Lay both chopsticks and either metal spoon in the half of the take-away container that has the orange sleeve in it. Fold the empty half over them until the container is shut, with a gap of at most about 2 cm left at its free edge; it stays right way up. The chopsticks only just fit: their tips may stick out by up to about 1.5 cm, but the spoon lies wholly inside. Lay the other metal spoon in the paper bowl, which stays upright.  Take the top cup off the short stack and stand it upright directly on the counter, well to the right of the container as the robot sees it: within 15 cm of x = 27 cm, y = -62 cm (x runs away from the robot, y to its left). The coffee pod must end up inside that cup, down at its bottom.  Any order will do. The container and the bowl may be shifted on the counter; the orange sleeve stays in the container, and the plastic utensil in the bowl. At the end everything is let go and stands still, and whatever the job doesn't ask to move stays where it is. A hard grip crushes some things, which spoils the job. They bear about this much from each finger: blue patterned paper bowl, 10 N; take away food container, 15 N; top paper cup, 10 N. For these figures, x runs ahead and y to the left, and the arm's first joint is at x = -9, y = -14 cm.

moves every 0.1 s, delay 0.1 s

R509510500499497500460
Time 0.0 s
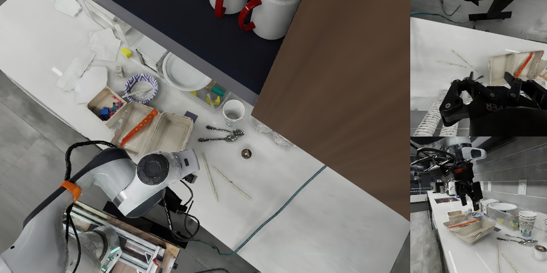C573 R479730291505599516412497547088e391633203

R517520501499493500460
R532538502496482501460
R544553504495473501460
R555564506492464501462
R561570509490458500471
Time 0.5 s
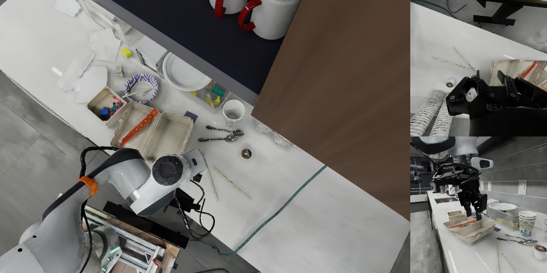C573 R486742289500599513403497525047e400632213

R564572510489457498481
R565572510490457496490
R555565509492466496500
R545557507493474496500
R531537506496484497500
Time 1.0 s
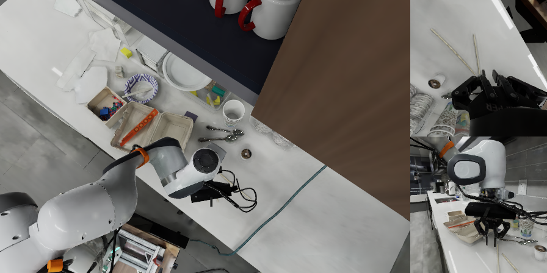C573 R503767290498600501402498478027e417634239

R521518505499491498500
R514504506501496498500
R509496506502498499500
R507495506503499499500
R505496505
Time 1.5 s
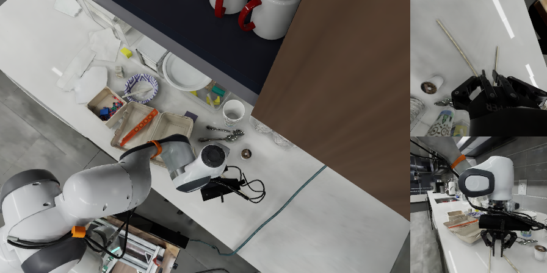C573 R507772291499600498404499471027e422638249

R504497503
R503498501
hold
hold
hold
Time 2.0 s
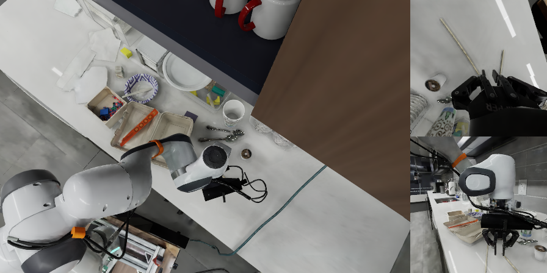C573 R508772291500600500404500471027e422638249

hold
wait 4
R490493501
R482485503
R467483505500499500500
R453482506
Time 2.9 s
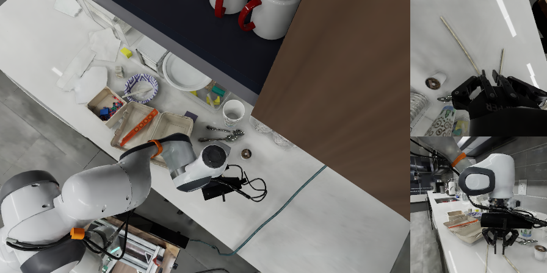C573 R507770293500600501405500470027e421637247

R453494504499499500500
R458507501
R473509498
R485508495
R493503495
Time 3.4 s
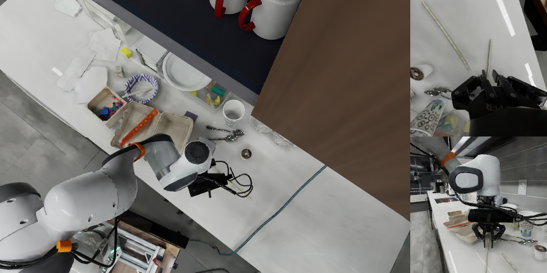C573 R495771295499600501405500468027e416634242

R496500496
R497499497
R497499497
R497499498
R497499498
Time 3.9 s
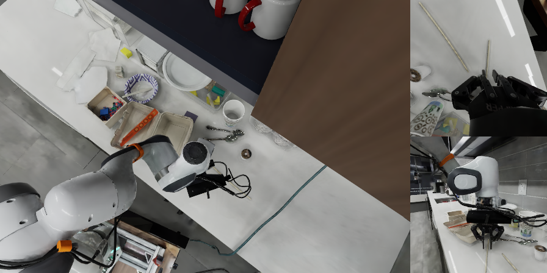C573 R494771295500600500405500469027e416634242

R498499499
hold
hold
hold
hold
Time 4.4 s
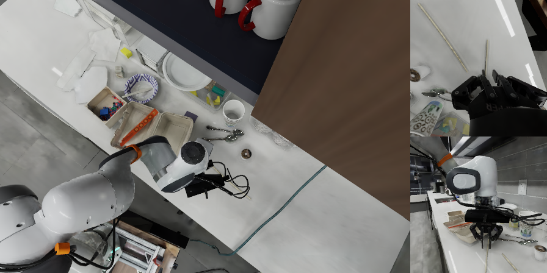C573 R494771294500600500405500469027e416634242

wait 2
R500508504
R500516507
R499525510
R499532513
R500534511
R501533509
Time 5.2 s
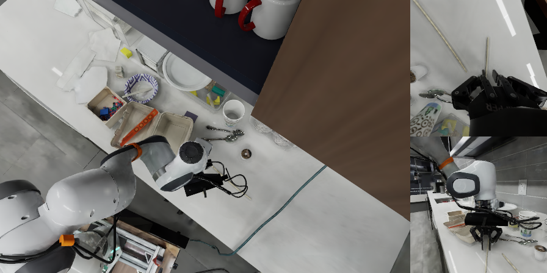C573 R492776296501600500405501470027e417635245

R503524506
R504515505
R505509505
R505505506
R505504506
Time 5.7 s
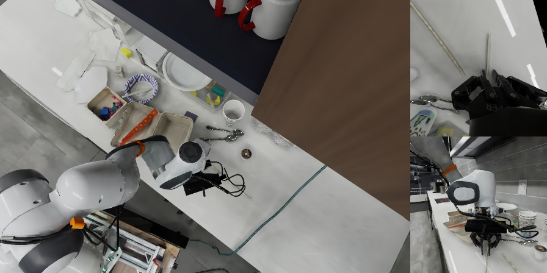C573 R492781297501600499405501470027e419637250

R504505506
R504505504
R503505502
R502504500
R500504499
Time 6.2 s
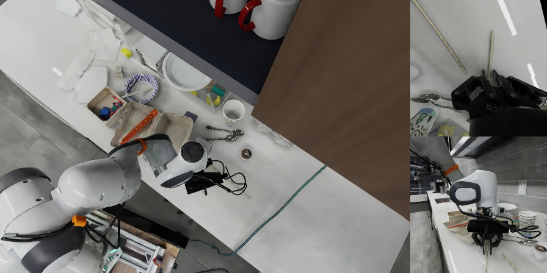C573 R493781298501600501405501469028e419637251

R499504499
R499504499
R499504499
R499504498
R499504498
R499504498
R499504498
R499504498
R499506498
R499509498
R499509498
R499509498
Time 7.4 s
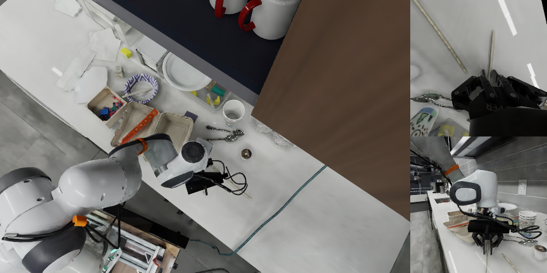C573 R494781298501600501405501469028e419637251

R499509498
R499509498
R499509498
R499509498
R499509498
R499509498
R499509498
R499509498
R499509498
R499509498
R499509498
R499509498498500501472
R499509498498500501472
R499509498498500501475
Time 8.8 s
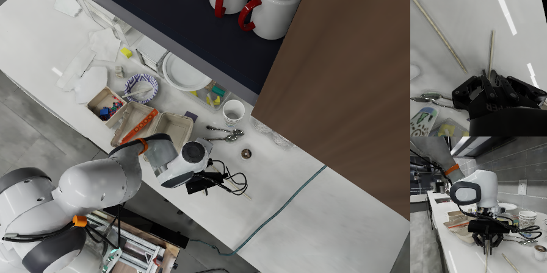C573 R493781299500600501405501469015e419637251

R498506496498500500485e501502504
R498506496498500500494
R498506496498500500495
R498506496498500500495
R498506496
R498506496
R498506496
R498506496
R504500493
R511494490
R521479486498501500495
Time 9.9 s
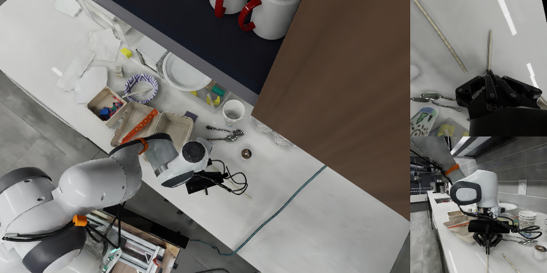C573 R494781299500600501405501469005e420637251

R529464483
R520443490499502501495
R507427500
R479422516501504501495
R456422528501505500495
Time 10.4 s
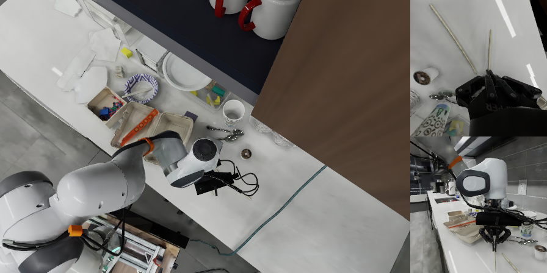C573 R502768298500600499404500471005e418636246

R435437538501506500495
R424451543500506500495
R419475542500506500495
R420494539499507500495
R421507535499507500495
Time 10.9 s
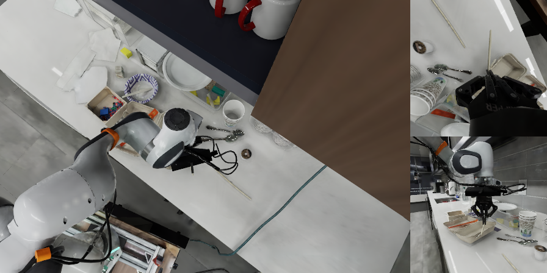C573 R477754318499600501403499476005e410632238

R424513533499507499495
R425512534500507498495
R426511535501507498495
R426509536501507498495
R425507536502507498495
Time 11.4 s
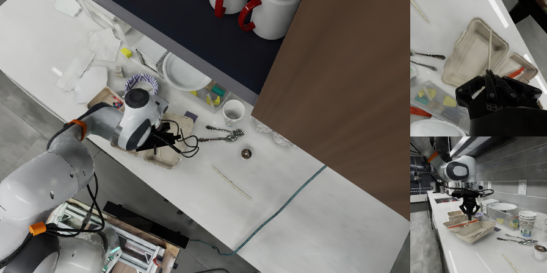C573 R447760333499600498402499481005e406632242

R434507531502506499495
R443507527502506499495
R465512517502505499495
R483517511502504499495
R497519506502504499495
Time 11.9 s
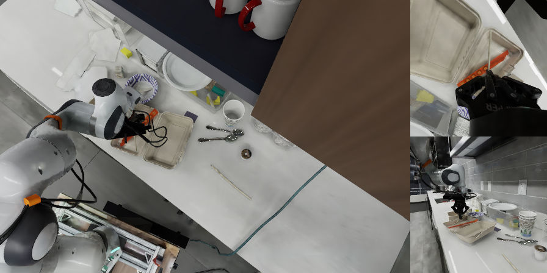C573 R426767342499600499401499484005e403633248

R502519503501504499495
R503510501501503499495
R502501501502503499495
R502494502502502499495
R502490502502502499495
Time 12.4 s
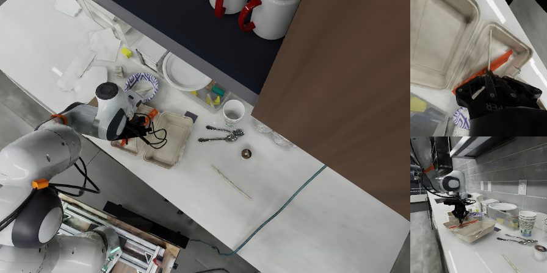C573 R426774343499600498401499485005e403635254

R502489502502502499495
R502489502502502499495
R501490500502502499495
R501492499
R500493497
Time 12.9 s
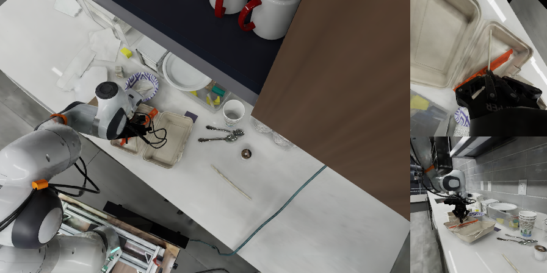C573 R426772344499600499401499487005e403635253

R499496496
R499499495
R499501495
R500502496
R501501498
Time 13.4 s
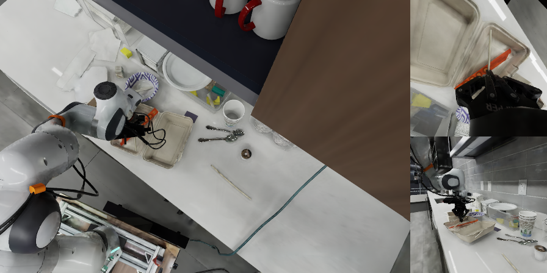C573 R426771343500600500401499487005e403635252

hold
hold
hold
hold
R501500501500500500523
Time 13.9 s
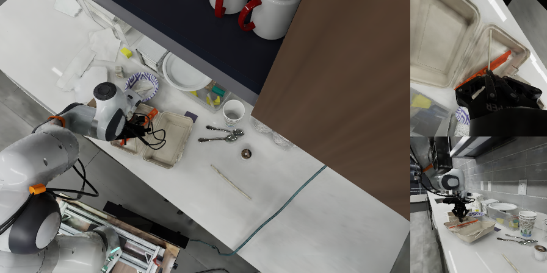C573 R426771343500600500401500487005e403634251

R501499501500500500523
R501489501500500500521
R501479501500500500512
R511475494
R522475486499498500500
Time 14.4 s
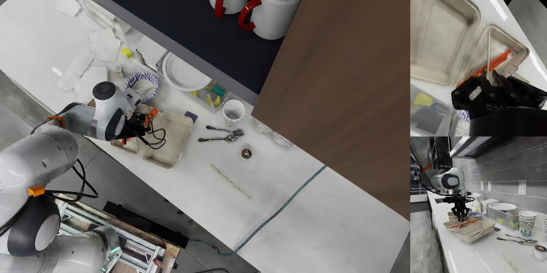C573 R427768344501600502401501487028e403634249

R542479472498495501500
R559483461498491501500
R571487452497487501500
R576489448497485501500
R575487448498482502500
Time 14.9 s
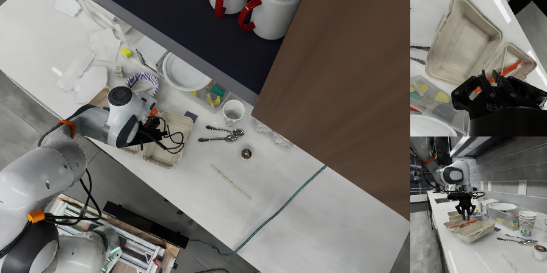C573 R449762333502600502402502479028e406632241

R573485450498480502500
R573486452498479502500
R573487455498478502500
R575495457498477502500
R576504458498477502500
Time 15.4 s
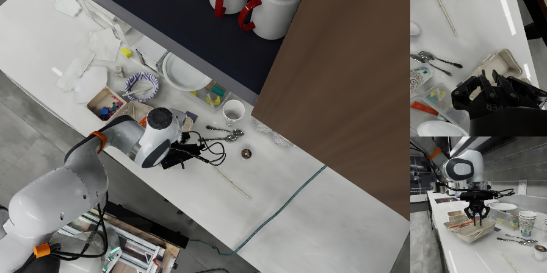C573 R478757314502600502410503457028e410632237

R577514459497478502500
R577522461497478502500
R578527463497479502500
R580530465498480502500
R580532467498483502500
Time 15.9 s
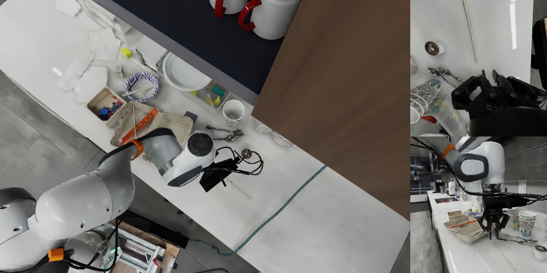C573 R505762296501600501423502436028e418635242

R580534469498485502500
R565535477499488502500
R551535486499490502500
R531528498500493502500
R517519507501495502500
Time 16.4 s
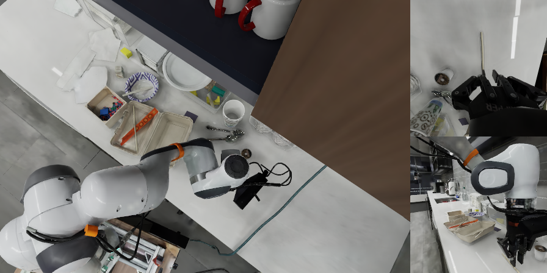C573 R527771282502600499432500427028e429642252

R508511512502496502500
R505507512502497502500
R504505510502498502500
R503505508502498502500
R502506506502498502500
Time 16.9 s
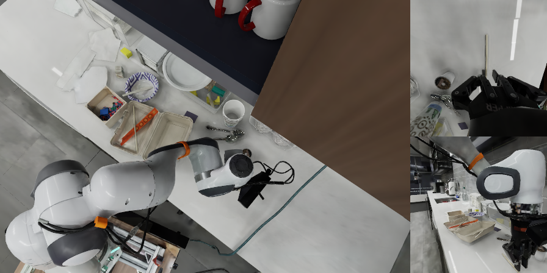C573 R529773285502600499433500426028e432644255

R501505503
R500503501
hold
hold
R498498500
